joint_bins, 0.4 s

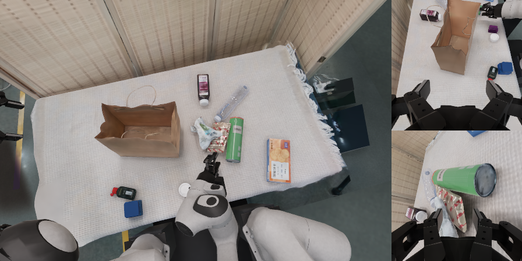R joints -28 -49 103 -169 -18 157 143, 298 -108 91, 67 -53 -53, -66 -8 -75, 47. L joints 5 4 34 -94 -29 76 82, 463 445 441, 0 -57 -82, -100 0 0, 85. Camera 153 12 1008, 30 -7 -95, -21 -98 0

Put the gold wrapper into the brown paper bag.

87 105 150 133 124 163 132 141 128 128 128 128 128 128 128 255
